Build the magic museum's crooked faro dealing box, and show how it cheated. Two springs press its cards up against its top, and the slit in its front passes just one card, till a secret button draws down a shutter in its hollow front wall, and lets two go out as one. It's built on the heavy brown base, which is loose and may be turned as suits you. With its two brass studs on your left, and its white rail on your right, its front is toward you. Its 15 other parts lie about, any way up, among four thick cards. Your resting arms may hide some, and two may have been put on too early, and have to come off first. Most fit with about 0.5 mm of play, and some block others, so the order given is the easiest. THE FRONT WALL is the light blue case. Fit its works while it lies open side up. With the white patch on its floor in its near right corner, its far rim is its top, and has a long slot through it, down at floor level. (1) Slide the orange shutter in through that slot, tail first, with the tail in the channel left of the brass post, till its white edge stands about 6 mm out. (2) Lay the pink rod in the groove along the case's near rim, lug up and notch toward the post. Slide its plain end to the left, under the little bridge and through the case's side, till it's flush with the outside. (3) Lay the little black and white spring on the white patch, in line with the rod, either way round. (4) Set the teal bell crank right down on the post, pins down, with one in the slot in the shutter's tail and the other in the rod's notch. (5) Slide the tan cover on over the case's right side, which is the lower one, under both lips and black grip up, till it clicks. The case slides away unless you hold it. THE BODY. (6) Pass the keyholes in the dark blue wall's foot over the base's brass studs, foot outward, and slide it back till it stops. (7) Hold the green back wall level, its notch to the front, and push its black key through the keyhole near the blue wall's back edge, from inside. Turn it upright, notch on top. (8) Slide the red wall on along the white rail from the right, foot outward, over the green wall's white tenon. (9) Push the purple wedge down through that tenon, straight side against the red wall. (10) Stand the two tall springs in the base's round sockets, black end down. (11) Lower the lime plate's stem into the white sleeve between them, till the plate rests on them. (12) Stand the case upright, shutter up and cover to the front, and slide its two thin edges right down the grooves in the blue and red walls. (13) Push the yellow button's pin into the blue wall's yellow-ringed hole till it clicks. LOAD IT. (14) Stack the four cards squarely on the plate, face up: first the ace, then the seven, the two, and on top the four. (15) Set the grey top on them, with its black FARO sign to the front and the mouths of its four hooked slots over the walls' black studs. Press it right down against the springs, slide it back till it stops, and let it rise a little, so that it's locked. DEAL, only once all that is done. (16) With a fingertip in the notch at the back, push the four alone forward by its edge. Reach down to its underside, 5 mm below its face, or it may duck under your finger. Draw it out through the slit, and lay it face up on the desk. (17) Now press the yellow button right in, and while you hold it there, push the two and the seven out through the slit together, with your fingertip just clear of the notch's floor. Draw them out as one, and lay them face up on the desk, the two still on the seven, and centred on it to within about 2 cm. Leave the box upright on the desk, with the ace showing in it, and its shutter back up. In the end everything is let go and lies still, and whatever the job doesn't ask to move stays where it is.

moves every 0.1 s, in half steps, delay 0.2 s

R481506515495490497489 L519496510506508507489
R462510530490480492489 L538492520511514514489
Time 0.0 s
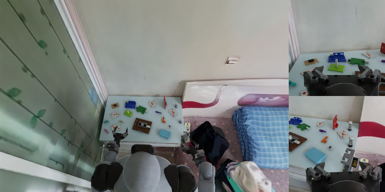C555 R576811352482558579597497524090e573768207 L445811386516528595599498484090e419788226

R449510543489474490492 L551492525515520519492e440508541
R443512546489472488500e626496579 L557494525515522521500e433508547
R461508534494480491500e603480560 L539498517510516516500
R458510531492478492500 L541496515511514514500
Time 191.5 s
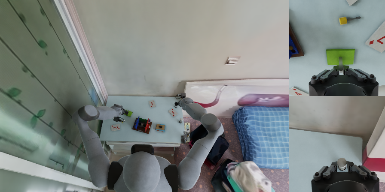C555 R571834455492586551599500516025e599718345 L449838437520586547408500540010e402702355

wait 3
R500474500 L502476500497496497492
R500448498 L504452501495494495492
R489430498500490500490 L511450510493490489492
R477430491498482499490 L514466509490486486492
R478430487496480499490 L512480505489484486492
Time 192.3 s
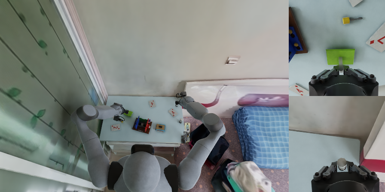C555 R571826455491586550598499519025e600714343 L451833436522587543407506536010e401700354

R486458493498488500490 L507484511494492491492
R481464488500488500490 L507484511494492491492
R465460473496480499490e490450494 L508484506489486486492
R457444475496476499490e485438495 L512480507488484484492
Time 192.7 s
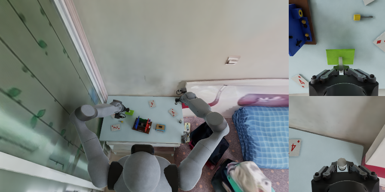C555 R567816452487587547595499530025e601706341 L453830436525589538405515527010e400700353

R450460471498476499490 L510482508489484486492
R443480460498476499490 L512484505489484486492
R437488453498476499490 L510484506489484486492
R461490474498486500490e480464503 L501488506494490493492
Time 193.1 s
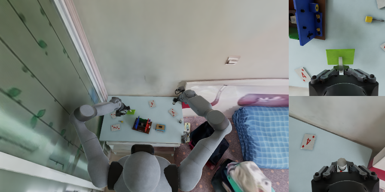C555 R557808445480588542589499546025e599697340 L457827436531589533405528514010e399700352

R459498475499486502490e477464506 L502488508492490494492
R453500466500480498490 L509486504487486489492
R438502455498478499490 L511482510489484488492
R456500471498486500490 L506488507494492493492
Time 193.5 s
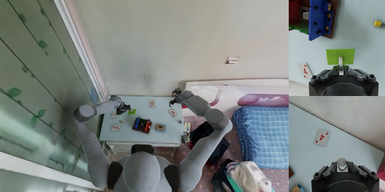C555 R549806439475589539583499556025e597692340 L458825436535589528407536503010e399701352

R454500472499486502490 L505488505492492492492
R445498466500482502490e477474506 L509486502487486489492
R432500457500478500490e471470507 L508484506487484489492
R458500471498484499490 L506490507492490494492
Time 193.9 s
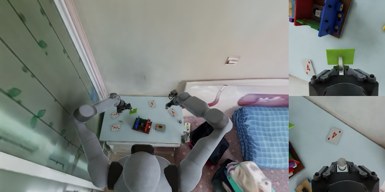C555 R539806433470589535575500566025e596690340 L461823436539589524410542492010e399702353

R460502470498486500490 L505490505492490494492
R450500465500482502490 L511486502487488491492
R434500454500478502490 L509484504487486489492
R456498471500486502490 L504488507492490494492
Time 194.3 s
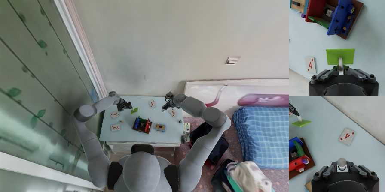C555 R528806425465589530565500576025e592686340 L463820436544588520415547479010e399702353

R454498472500484502490 L503490503490490494492
R447500465500480502490e479488507 L509486502486488491492
R432500457501478504490e477488508 L509484504485486489492
R458500471500486502490 L502488508492490494492
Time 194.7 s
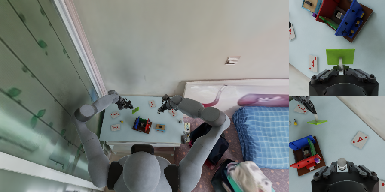C555 R519806419461588527557500582025e591685341 L465819435547587515419550469010e400703354

R460500469500486502490 L501490504491492496492
R444498464500482502490 L508486500486488493492
R432500455500478502490 L509484502486486491492e494518501
R456500471500484502490 L503490503490492494492e489518498
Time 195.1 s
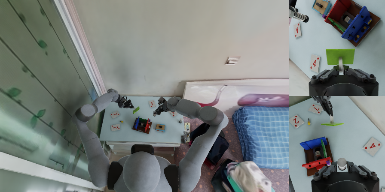C555 R510806413457588523547500588025e588684342 L467816435551585511425550457010e400704354

R458502469500484502490e498510507 L503488503488490495492
R446504464501480504490e495514512 L506484501484486492492
R440504457499478504490 L507482502484486492492
R448512463501480504490 L504484499478484493492
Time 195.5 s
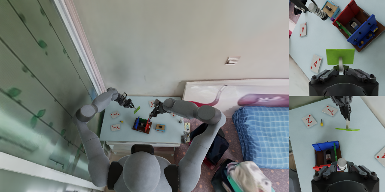C555 R500806406453587518535500594025e585684344 L469814434555584506432549446010e400707355

R451516467501484504490 L508478498473480492492e494532501
R469532474499492502490 L508476500473480492492e492538500
R483536488e500532516 L512474499472478488492
R494544493e504538516 L508476500471478490492
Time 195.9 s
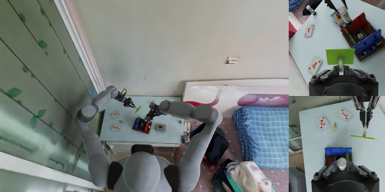C555 R491810400450585513525500597025e583688347 L471810432560580497444539427010e401711356

R497542497 L506478501471480492492
R498526499 L501486506485488495492e500524502
R498524500 L501488504486490495492e498526500
R496526501 L506482499480486494492
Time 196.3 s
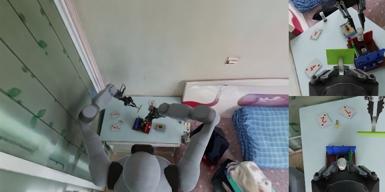C555 R491816400450585513525500597025e583692349 L472807431564577491454528416010e402715357

R499530496 L502484501483486496492
R497524497 L504484501483488496492
R498520499 L502488500483490496492
R498516499e503518505 L503490503485490495492
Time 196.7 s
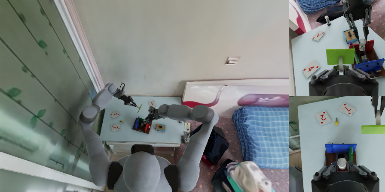C555 R491821400450585513525500597025e582695350 L474803430568572485462517409010e403719357

R498514499e505518503 L501490504487490497492
R498512500 L499490502487490497492
R498512500 L500488500485490497492
R498510500 L500490500487492497492
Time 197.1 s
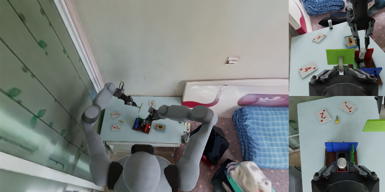C555 R491823400450585513525500597025e582697351 L475801429571568482469507405010e405721358

R498506499 L500494502494496499492
L497498505
L499500502
L497500503
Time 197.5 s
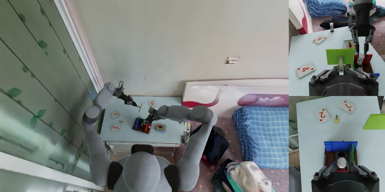C555 R491824400450585513525500597025e582699352 L475800429572567480472502404010e406722359

L497500503
L497500503
L497500503
hold
R500504500
R500510500498500499490
R500512500
R500512500496502499490
R501512498494502499490
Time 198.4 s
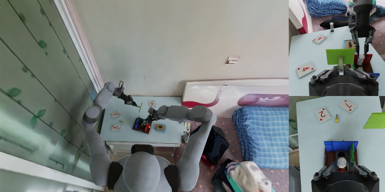C555 R491826400450586512525500597025e581699352 L475800429572567480472502404010e406722359

R500512498
R500512500
R500512498
R502510500
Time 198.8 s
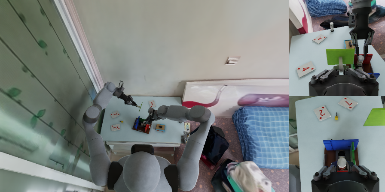C555 R491828400450586511525503597025e580701353 L475800429572567480472502404010e406722359

R502508500
R500506500
R500506500
R500506500
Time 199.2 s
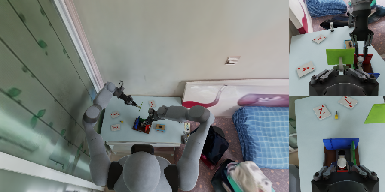C555 R491830400450586510526503597025e580702354 L475800429572567480472502404010e406722359

R502508500
R500508500
R500510500
R500506500e506510501
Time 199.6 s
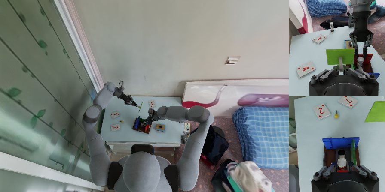C555 R491831400450586510526503597025e580703354 L475800429572567480472502404010e406722359

hold
hold
hold
hold
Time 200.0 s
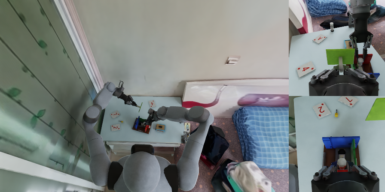C555 R491832400451586510525503597025e580704354 L475800429572567480472502404010e406722359

R500498500500500500514
R500498500500500500508
R500500500500500500505
hold
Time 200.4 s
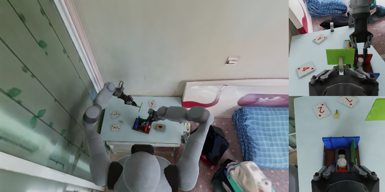C555 R491832400450586510525503597033e580704354 L475800429572567480472502404010e406722359

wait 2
R508484498
R514468497
R535458502
R554460503500502498500
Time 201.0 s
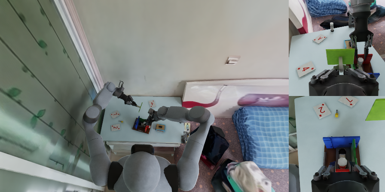C555 R492829399450586510526503597033e582702352 L475800429572567480472502404010e406722359

R552470504
R553486506499502496510e540498476
R565500507499502496510e543508475
R571504512500504498507
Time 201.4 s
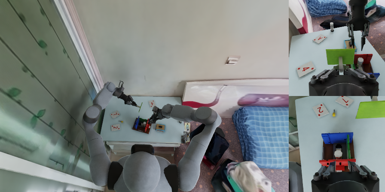C555 R503823400452587510526503596036e589698348 L475800429572567480472502404010e406722359

R545504508
R548500511501502498500
R560500510501500496500
R577502514501504496500
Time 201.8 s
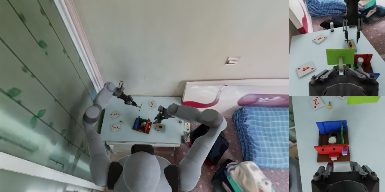C555 R514824401453588511528503596042e595699344 L475800429572567480472502404010e406722359

R548500511e528510481
R549502509499502496500e528514481
R557502507
R573502513501504496500
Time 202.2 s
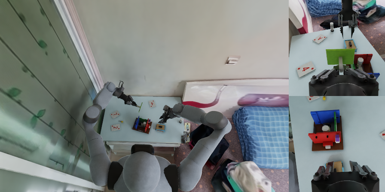C555 R526825403456589511529503596042e600699340 L475800429572567480472502404010e406722359

R550502511
R545500510
R560502510500502498500
R580504516499504494500
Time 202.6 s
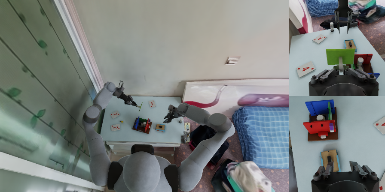C555 R537826404458590511530502595042e604700336 L475800429572567480472502404010e406722359

R550500511e521512483
R548498513501502498500e524516480
R558502509500504498500
R573504513
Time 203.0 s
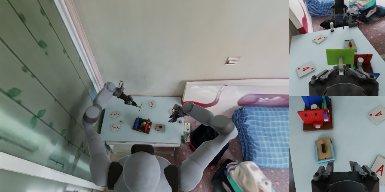C555 R549826406460591511532502595042e607701334 L475800429572567480472502404010e406722359

R549502509
R552502510501502496500
R560504508
R568504510501504496500e519516483
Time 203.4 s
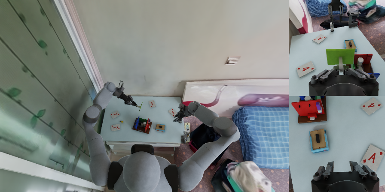C555 R560827407462592512533501594042e610703331 L475800429572567480472502404010e406722359

R554504510e517516486
R536502506
R532500507500500498500
R532502505
